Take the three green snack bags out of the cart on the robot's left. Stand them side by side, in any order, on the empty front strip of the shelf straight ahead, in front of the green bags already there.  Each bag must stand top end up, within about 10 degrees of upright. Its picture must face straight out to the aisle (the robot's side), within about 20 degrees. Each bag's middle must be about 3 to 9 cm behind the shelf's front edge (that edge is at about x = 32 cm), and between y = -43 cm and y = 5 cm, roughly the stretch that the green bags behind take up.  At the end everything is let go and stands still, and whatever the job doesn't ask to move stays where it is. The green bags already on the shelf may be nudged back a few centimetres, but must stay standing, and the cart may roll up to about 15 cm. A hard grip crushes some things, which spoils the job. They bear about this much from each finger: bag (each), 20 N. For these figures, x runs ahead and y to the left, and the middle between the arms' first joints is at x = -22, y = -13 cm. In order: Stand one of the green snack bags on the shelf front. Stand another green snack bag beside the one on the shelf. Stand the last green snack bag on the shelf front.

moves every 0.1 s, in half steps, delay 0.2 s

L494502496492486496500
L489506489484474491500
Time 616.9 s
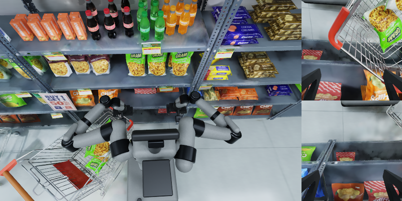C560 R548768376497600499400497496089e612711319 L457771371500600498401500490090e402711307

L481510485482468491500
L481512483482468491500e488438497
L479512481480468491500e490428499
L471506484482466495500
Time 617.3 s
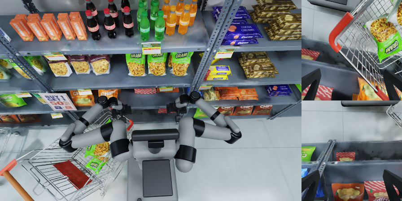C560 R548768376497600499400497496089e612711319 L455773369509599488405505469090e401705306

L473502487484466493500
L477510477482468491500
L473516473482466493500
L473514473482466493500
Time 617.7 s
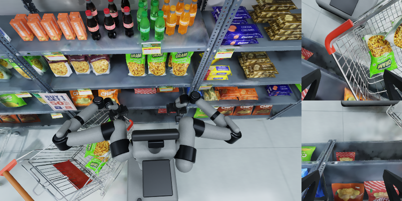C560 R548768376497600499400497496089e612711319 L450774366519596480415506447090e399693305

L471512472482466493500
L471514474484464493500
L471514472484464493500
L471514472484466493500
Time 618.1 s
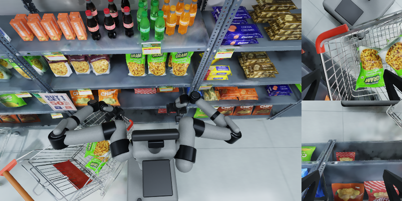C560 R548768376497600499400497496089e612711319 L445776361531592476432504427090e400684304

L471514472484466493500
L471514474484464493500
L469514472484464495500
L469514472484466495500
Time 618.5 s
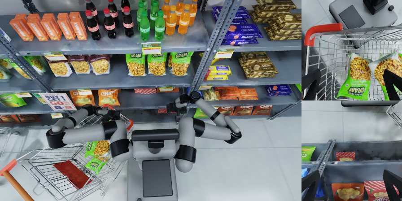C560 R548768376497600499400497496089e612711319 L440778356542587476453498412090e401678304

L469514472484466493500
L471514474486464493500
L471514472486464493500
L471514472484466493500
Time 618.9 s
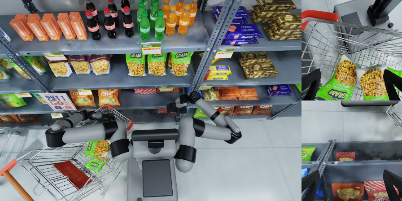C560 R548768376497600499400497496089e612711319 L434781351552583479477491403090e402674303

L471514472484466493500
L473514471486466493500
L473516471486466493500
L471516472486466493500
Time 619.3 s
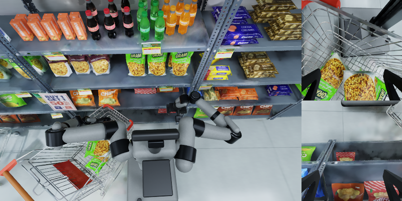C560 R548768376497600499400497496089e612711319 L428783346560578486501481402090e403673303

L473514473486466493500
L471516470486464493500
L471516472486464493500
L471516472484466493500
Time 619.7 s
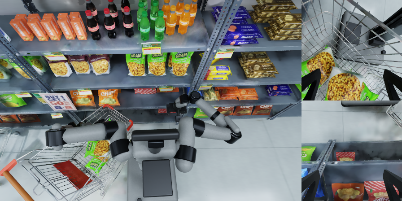C560 R548768376497600499400497496089e612711319 L422786341567574495525471407090e403674302

L473516473484466491500
L474518469484466491500
L476520467484466491500
L477520471486466491500
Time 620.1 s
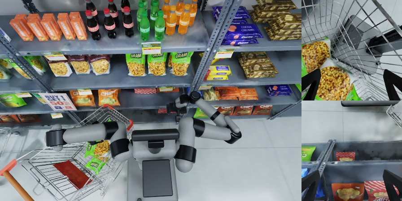C560 R548768376497600499400497496089e612711319 L415789336569572506546461420090e403675302

L477520473487466489500
L479522471485468489500
L479522471485468489500
L481522471485466489500
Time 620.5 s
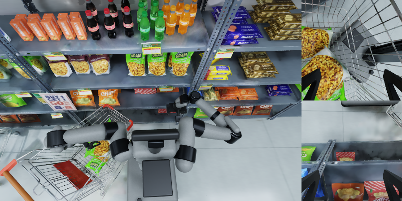C560 R548768376497600499400497496089e612711319 L409793331570569517562452438090e402678301

L480524469485466489500
L481524471485466489500
L481524471485466489500
L481524473485466489500
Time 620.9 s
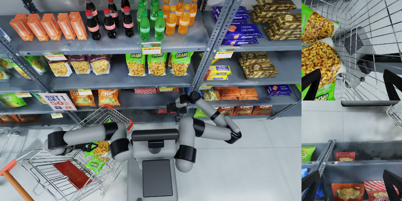C560 R548768376497600499400497496089e612711319 L403797326569567528572443461090e402681300

L483526473485466487500
L485526475487466487500
L485528473487466487500
L485528473485466487500
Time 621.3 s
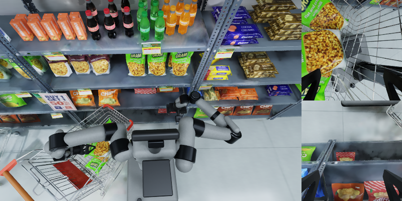C560 R548768376497600499400497496089e612711319 L397801322564566538575435486090e401685299

L487528477485466487500
L489526479487466487500
L489528479487466487500
L491528480487466487500
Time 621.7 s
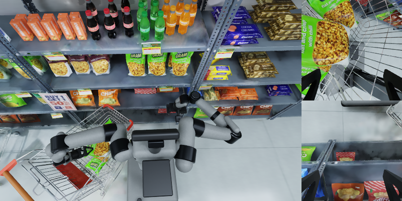C560 R548768376497600499400497496089e612711319 L393806318558566547571430511090e401690298

L493528484487466487500
L495528488487466487500
L495528490487466489500
L494530494489466489500
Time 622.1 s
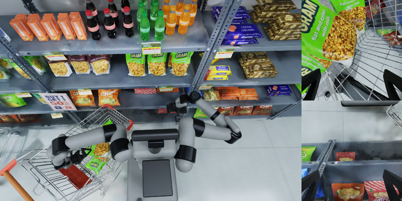C560 R548768376497600499400497496089e612711319 L390811314551567553559427535090e400694297

L494528498488466491500
L496528500486464491500
L500526502486464491500
L500528504486466491500
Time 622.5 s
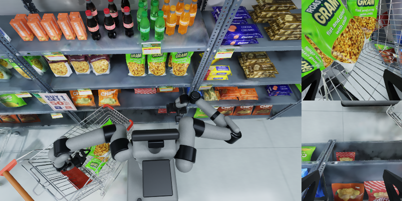C560 R548768376497600499400497496089e612711319 L388816313541570558543429556090e401698296

L504530506492480496500
L505530510
L505526512
L506522506
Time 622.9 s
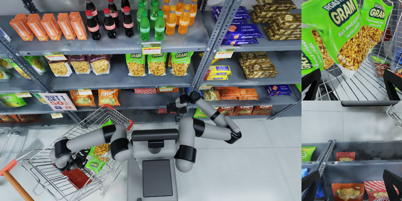C560 R548768376497600499400497496089e612711319 L388821314534573559532432566090e401701296

L506518504
L506516502
L506514504
L506514502
